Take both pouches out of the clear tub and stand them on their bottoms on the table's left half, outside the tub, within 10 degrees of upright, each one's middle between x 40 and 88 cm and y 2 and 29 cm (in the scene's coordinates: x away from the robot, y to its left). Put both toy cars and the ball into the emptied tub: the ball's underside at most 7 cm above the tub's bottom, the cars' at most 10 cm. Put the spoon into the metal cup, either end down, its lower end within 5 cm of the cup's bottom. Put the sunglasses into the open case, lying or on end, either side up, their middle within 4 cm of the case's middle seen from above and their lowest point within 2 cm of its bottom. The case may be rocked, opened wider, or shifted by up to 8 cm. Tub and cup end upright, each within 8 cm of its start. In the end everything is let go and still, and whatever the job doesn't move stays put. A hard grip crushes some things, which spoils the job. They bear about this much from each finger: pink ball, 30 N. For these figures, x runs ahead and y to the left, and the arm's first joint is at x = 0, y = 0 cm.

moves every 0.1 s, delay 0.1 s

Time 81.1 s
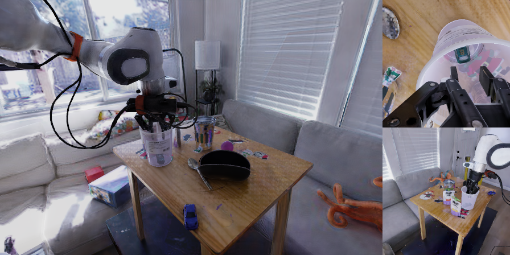C523 R469576410500598517400500500034e393489309

R506446489495500499519
R512445476490500499519
R518460463484500498516
R523474456480500497506
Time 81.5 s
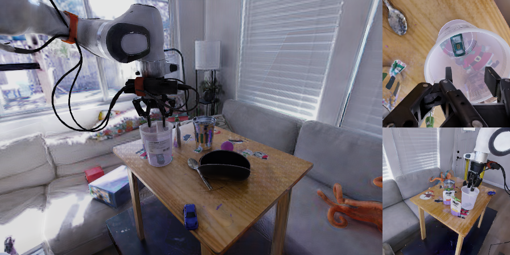C523 R470563407498599512400498499050e393489308

R522487464482500497500
R523494466481500498500
R525497464480500498500
R523498470482500498500
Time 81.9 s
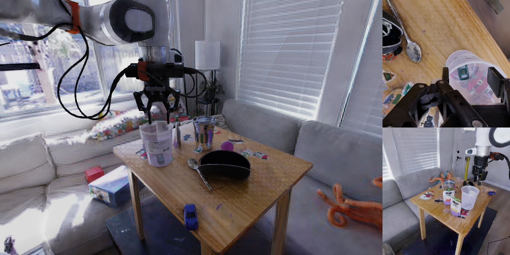C523 R475557394499600495400498498053e395489310

R525498468482499497500
R525498464480499497500
R522498469483499497500
R523501468482499497500
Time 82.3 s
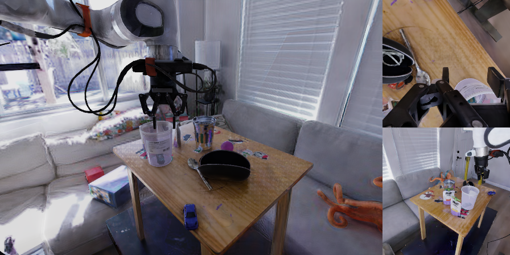C523 R480557383499597477400498497053e399489313

R525504465481498497500
R522505469483498497500
R522512470483498497500
R522517469482498497500
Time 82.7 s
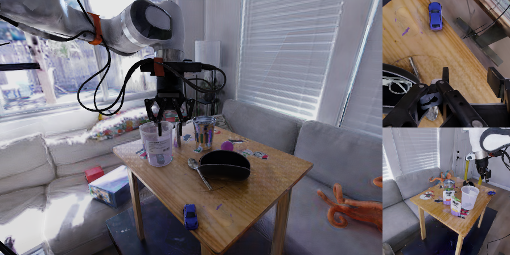C523 R485559373499592461400498497053e403490316

R522519469482498496500
R521526469483498496500
R519531469484498496500
R517531470485498496500
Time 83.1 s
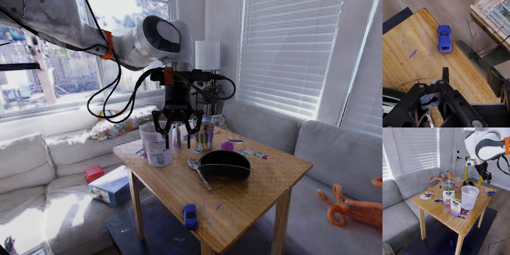C523 R491565364500584446400497496053e408491319

R513524478488498496500
R512522483491498495500
R511519487493498494500
R511518489494499494500
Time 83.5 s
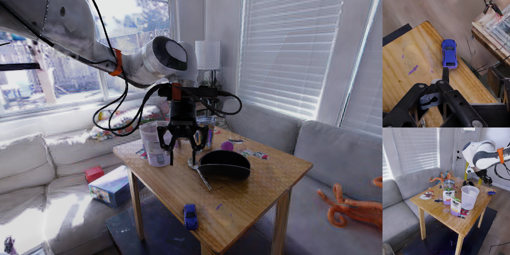C523 R494573357499577436400495495053e411491321

R511517490495499493500
R511516492496499493500
R510514494496499493500
R510513495497499493500
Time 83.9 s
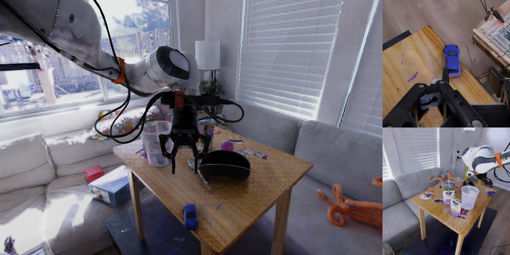C523 R495577354499574432400494494053e413492322

R509512496497499493500
R510512496497499493500
R509512496498499493500
R509510498499499493500
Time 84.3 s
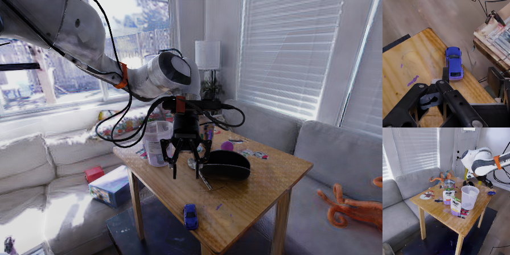C523 R496579352499571430400494495053e414492323

R508507499499499493500
R507505500500498493500
R507504501500498493500
R507504501500498493500
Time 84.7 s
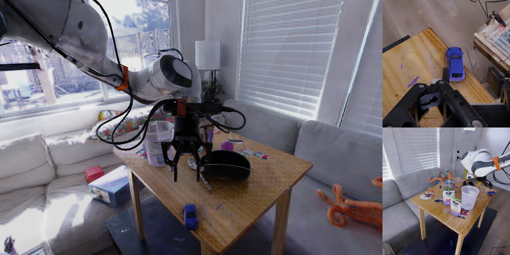C523 R496580351499571430400494495053e415493323

R506503501500499493500
R504502501500499494500
R501501501500499496500
hold
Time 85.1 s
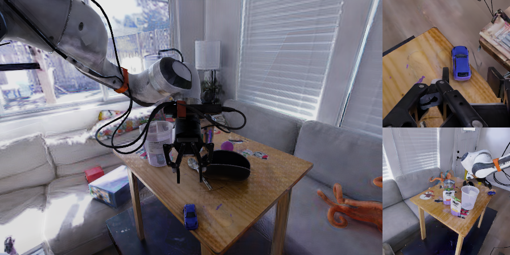C523 R498582352503571430400498494053e415493323

R498498500
R498497500
R499497499
hold
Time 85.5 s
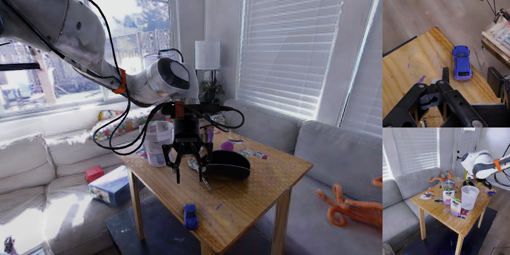C523 R498581352505571430400500493053e414492322

hold
hold
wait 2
R500516499500499500500
R499527498500498500500
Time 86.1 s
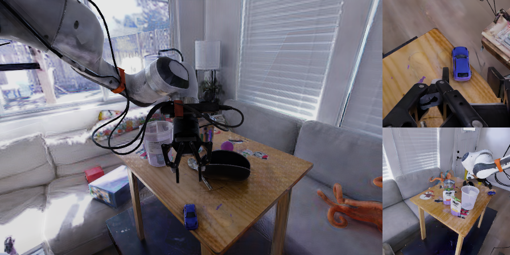C523 R497581352505571430400501493053e414492322

R499531497499497500500
R499529491
R501524489
R503520488
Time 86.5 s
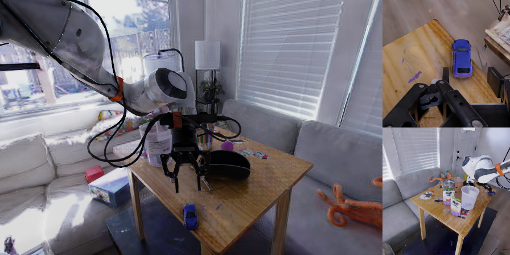C523 R497589350508571430401500490053e414492322

R504516488
R504513489
R504511490
R503509492
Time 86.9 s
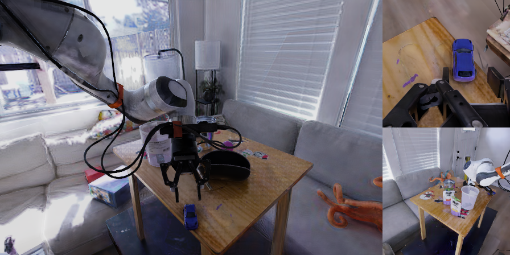C523 R497593347508570429401500489053e414492322

R503508493
R503508493
R503508492
R503506493
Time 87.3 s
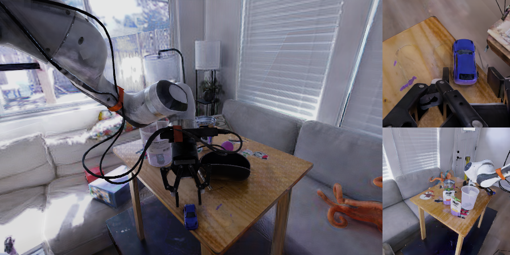C523 R497596346508570429401500489053e414492322

R503504495
R503502497
R502501498
R502501498
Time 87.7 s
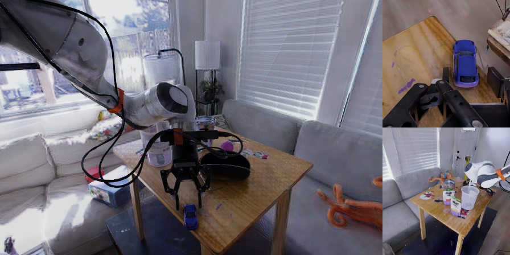C523 R497597345508570429401500489053e414492321

R502501498
R502501498
R502501498
hold
hold
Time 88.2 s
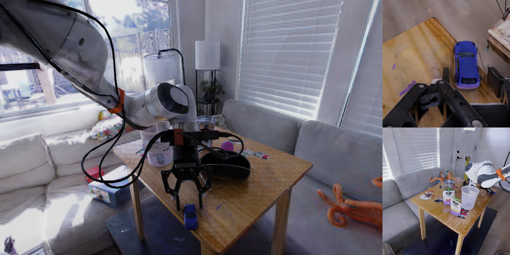C523 R498597344507571429400501490053e414492321

hold
hold
hold
R500500501500500501460
R500500501500500501460
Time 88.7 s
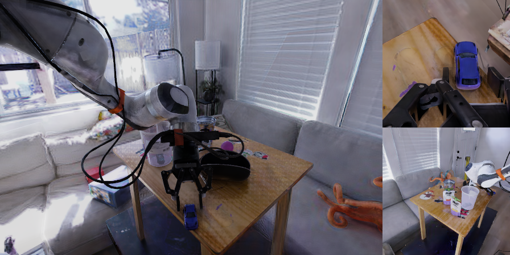C523 R498597344507571430400501490052e414492321

R500500501500500501460
R500500501500500501460
R500500501500500501467
R500500501500500501467
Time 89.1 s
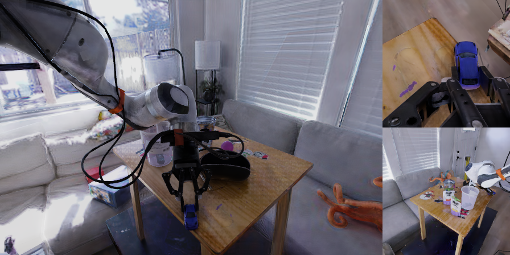C523 R498597344507571430400501490033e415492321

R500500501500500501467
hold
hold
hold
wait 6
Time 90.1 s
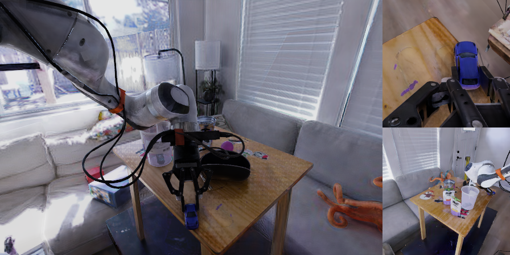C523 R498597344507571430400500490033e415492322

hold
R497479510501500500490
R495458520
R492437528505500500490
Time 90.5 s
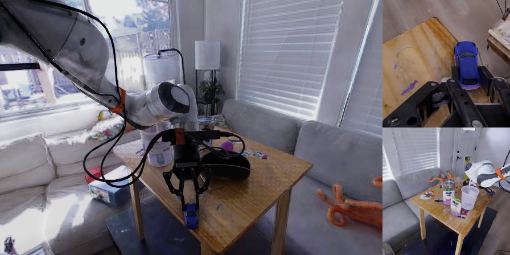C523 R498595345507571430400500490033e414492321

R488424533509500500490
R485419532512500500490
R483417528513500500490
R480422531515500500490
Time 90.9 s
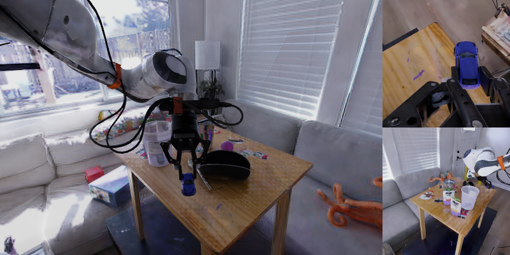C523 R496576354505576435400499491033e410491320

R478427535517500501490
R474439544521500501490
R472449551524500501490
R472464550523500501490
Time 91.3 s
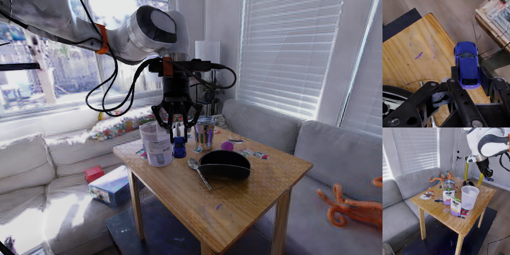C523 R490557366504587451400499491033e404490316

R473474547522499501490
R479484539519499500490
R481491539519500500490
R481494541520501499490
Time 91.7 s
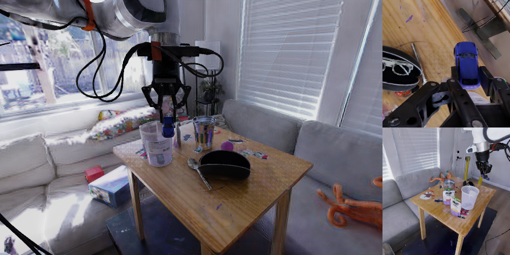C523 R483549381501596471401498490033e401489314

R482496537518501499490
R480498537519502499490
R479499535519502499490
R479500532519503499490
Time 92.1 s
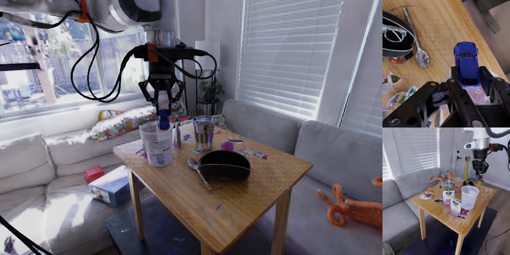C523 R478549394499599489401497488033e399489313

R484500520513503498490
R485501515511503498490
R487502513511503498490
R487502513511504498490
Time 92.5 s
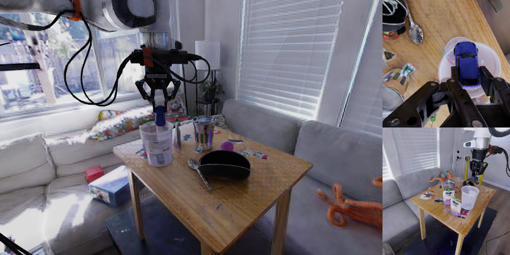C523 R474549402497600502401498488033e397489311

R488502511509504498490
R489501508508503498490
R490501507507503498490
R491501506507503498490
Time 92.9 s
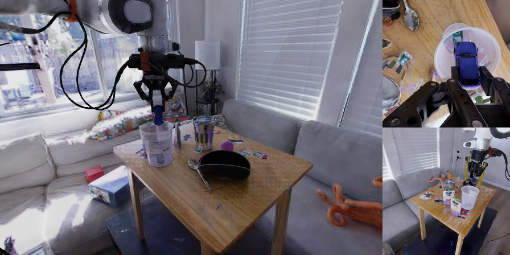C523 R472550407497600510401498488033e395489310

R491500505507503499490
R491500505507503499490
R493500503505503498490
R494499500504503498490
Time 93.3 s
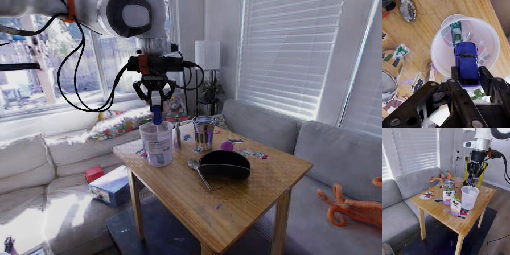C523 R470550409497599514401498488033e395489309

R495499499503503498490
R495498498503503498490
R496498498503503498490
R496498497503503498490
